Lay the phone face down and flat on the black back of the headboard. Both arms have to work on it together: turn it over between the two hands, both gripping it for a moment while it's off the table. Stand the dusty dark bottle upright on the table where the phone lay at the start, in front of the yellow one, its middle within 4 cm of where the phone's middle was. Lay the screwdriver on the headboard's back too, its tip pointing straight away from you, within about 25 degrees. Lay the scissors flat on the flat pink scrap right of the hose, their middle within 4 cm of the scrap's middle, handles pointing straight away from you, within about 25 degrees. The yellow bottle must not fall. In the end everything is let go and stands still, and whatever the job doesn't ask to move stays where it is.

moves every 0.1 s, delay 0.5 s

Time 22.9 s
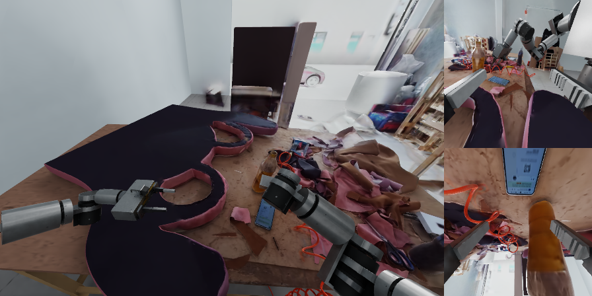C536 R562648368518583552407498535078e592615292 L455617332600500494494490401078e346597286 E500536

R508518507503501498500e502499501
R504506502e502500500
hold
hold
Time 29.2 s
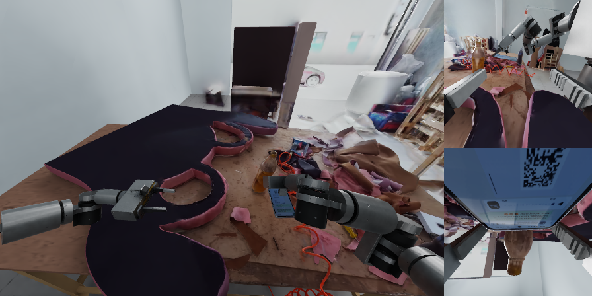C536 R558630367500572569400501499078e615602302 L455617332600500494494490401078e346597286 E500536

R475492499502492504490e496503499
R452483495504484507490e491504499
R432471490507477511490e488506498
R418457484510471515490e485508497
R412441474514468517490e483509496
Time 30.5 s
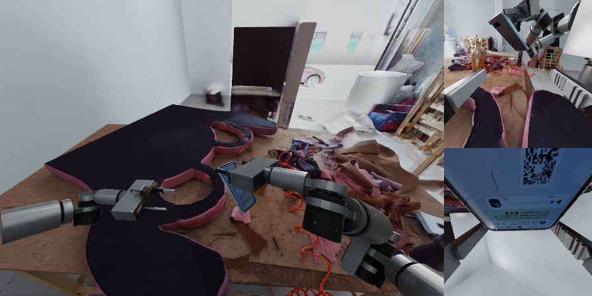C536 R500586347425529559435481426078e603608299 L455617332600500494494490401078e346597286 E500536

R505470483507497508490e494502498
R502489494502499503490e498501499
R500498499
hold
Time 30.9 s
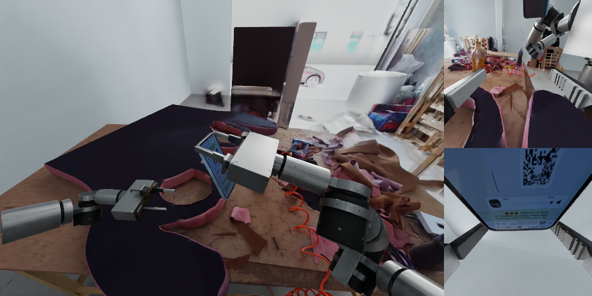C536 R490547325409485538462495408078e595611297 L455617332600500494494490401078e346597286 E500536

hold
hold
L505498498500501499500e503503501
L519492494501504497500e512510505
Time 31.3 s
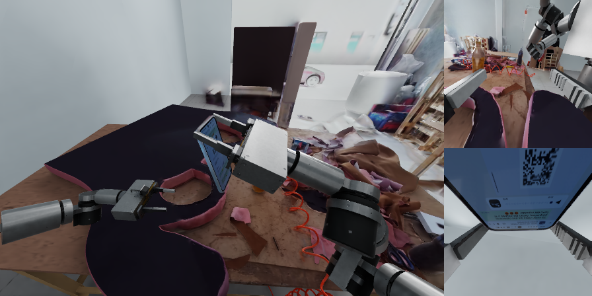C536 R492536318410472532467500406078e593612295 L455617332600500494494490401078e346597286 E500536

L535484489502507495500e524518509
L548476485502508493500e535524511
L556470482502509491500e545527512
L560464480502509490500e554527511
L559459479502508490500e557524509
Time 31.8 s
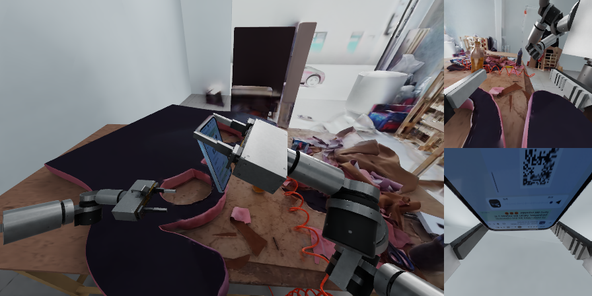C536 R492536318410472532467500406078e593612295 L457616331600499492492491401078e349599287 E500536

L554457480502507491500e558519506
L547458482501506492500e556514503
L539462485501504492500e549510500
L529469488500503494500e538506499
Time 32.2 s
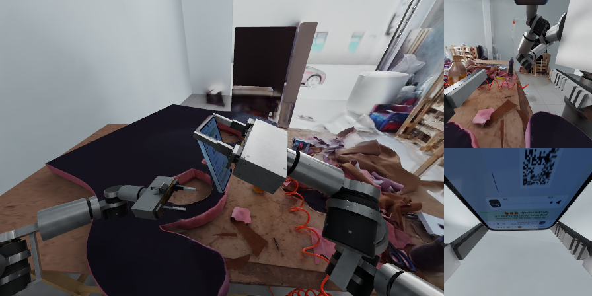C536 R492536318410472532467500406078e593612295 L478605325597488479478495402078e364608291 E500536

L516483494500502497500e521502499
L506493497e508501500
hold
hold
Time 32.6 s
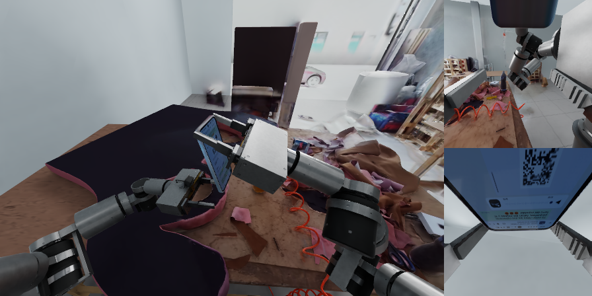C536 R492536318410472532467500406078e593612295 L500587317592476470469500405078e387616294 E500536

hold
hold
L498497500
L496493500
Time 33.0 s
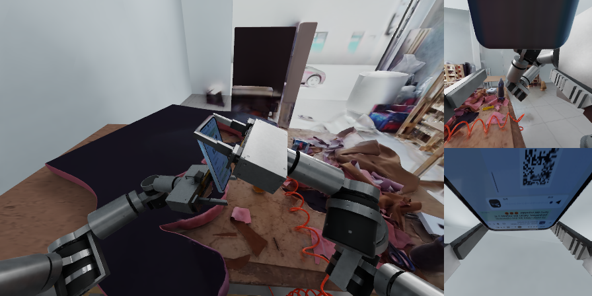C536 R492536318410472532467500406078e593612295 L507581315590472467466501406078e397618294 E500536

L496492500500499500500
L495492499
L496494499
L498495500
L498494501
L498494501
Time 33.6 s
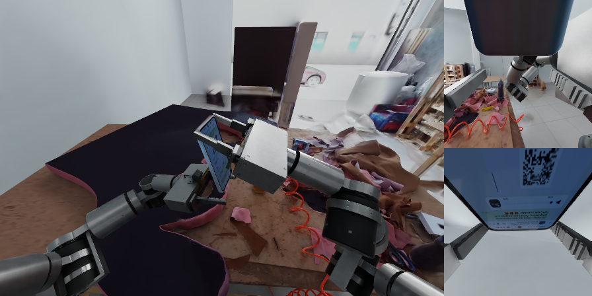C536 R492536318410472532467500406078e593612295 L506579314590472467466502406078e396617294 E500536

L499495501
L499495501
L498494500
L498493500
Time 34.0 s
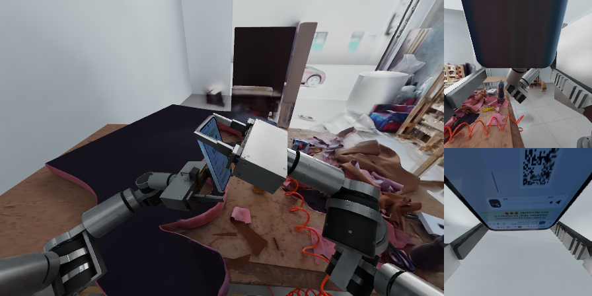C536 R492536318410472532467500406078e593612295 L504576314590472468467502406078e394617294 E500536

L498492501
L497492501
L497491500
L498491501
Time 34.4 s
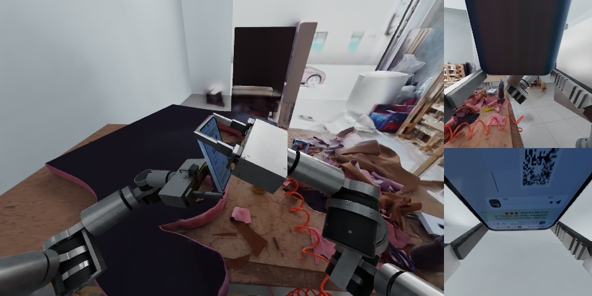C536 R492535318410471532467500406078e593612295 L504574314591472468467501406078e394616295 E500536

L498491501
L497491501
L497491500
L498492501
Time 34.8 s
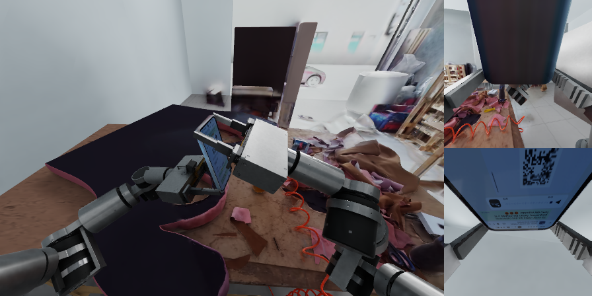C536 R492535318410471531467500406078e593612295 L503571315591472468467501406078e393614296 E500536

L498492501
L497491500
L497491501
L498491501
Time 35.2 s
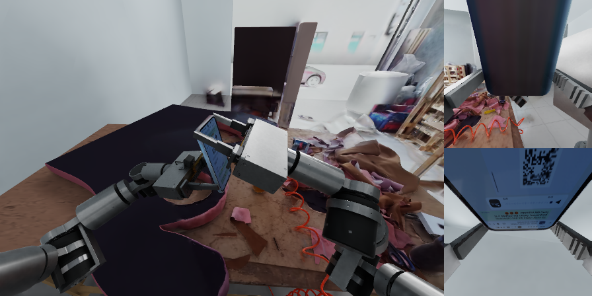C536 R492535318410471531467500406078e593612295 L502567315591472468467501406078e392613298 E500536

L498491500
L498495500
hold
hold
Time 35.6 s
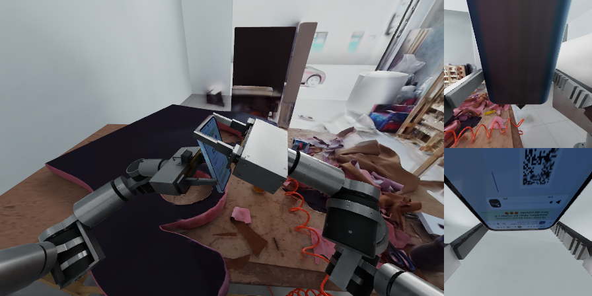C536 R492535318410471531467500406078e593612295 L501563315591472468467501406078e391611299 E500536

hold
L500500500500500500481
L500500500500500500481
L500500500500500500482
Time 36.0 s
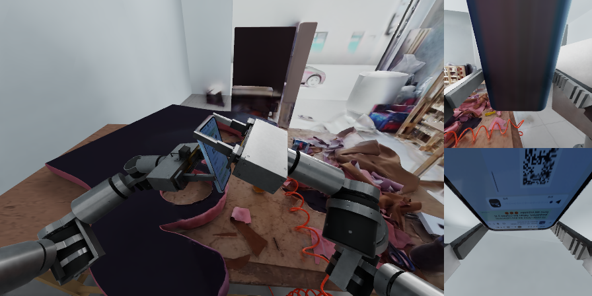C536 R492535318410471531467500406078e593612295 L500560316591472468467501406078e391610300 E500536

hold
hold
hold
hold
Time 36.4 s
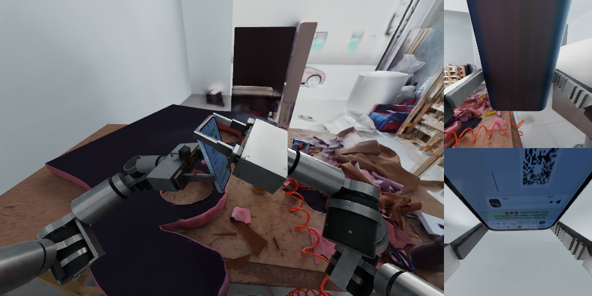C536 R492535318410471531467500406078e593612295 L500560316591472468467501406078e391610300 E500536

hold
hold
R501500500500500500514
hold
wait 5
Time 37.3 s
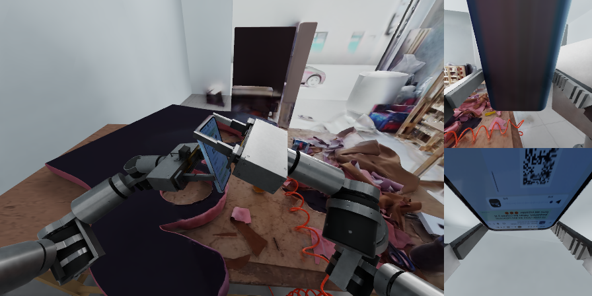C536 R492535318410471531467500406080e593612295 L500560316591472468467501406078e390610300 E500536

R499496500
R499491500
R500480500
R500472499e500471521
R500482498e503480514
R501496500
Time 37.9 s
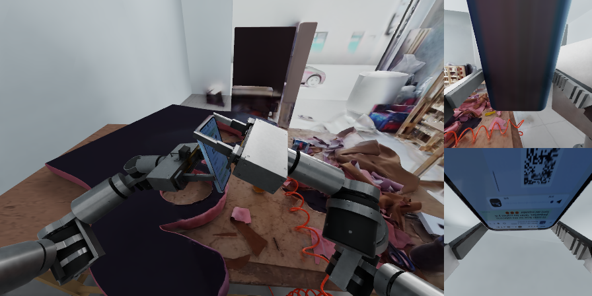C536 R492535318410471532467501406080e593611296 L500560316591472468467501406078e390610300 E500536

hold
hold
hold
hold
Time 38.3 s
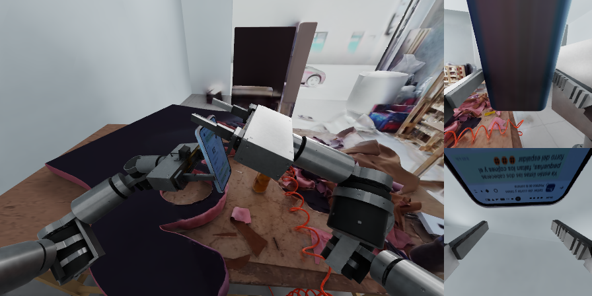C536 R492527318410471532467500406080e592605301 L500560316591472468467501406078e390610300 E500536

L500503499501500500490e500501499
L500512497507499502490e498500500
L500523495514499505490e494497501
L499535493520499508490e492495502
L496547493525499510490e489495502
L492558496529501513490e487493502
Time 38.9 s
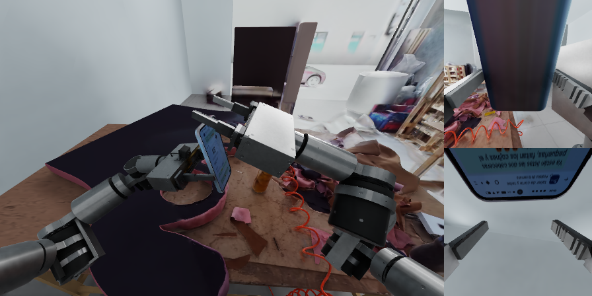C536 R492526318410471532467500406080e592603302 L500560316591472468467501406078e390609300 E500536

L485567501532502516490e486491503
L477574507534504518490e484491502
L467579513534506520490e483490502
L456580519534508522490e482489502
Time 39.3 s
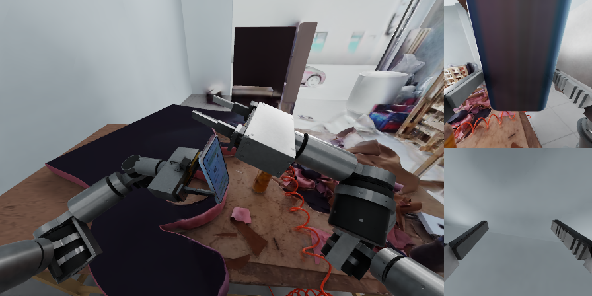C536 R492526318410471532467500406080e592603302 L499573313593489465468522408078e388608300 E500536

L445578525532510524490e482488501
L434572530530511526490e483488501
L425563533527512527490e483488500
L420552534522512527490e484488500
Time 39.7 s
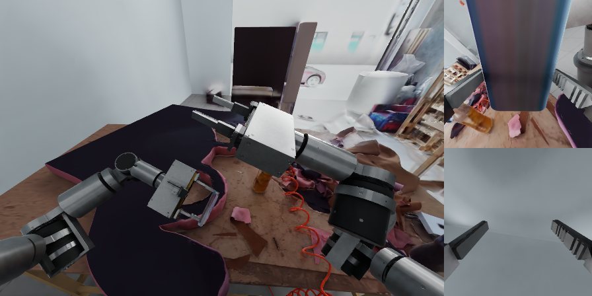C536 R493526318410471532467500406080e592603302 L491603314588531465453554430078e381605301 E500536

L417542533518511527490e485488500
L418531531515510526490e486489499
L424520527512509524490e488490499
L433511522509507521490e490491499
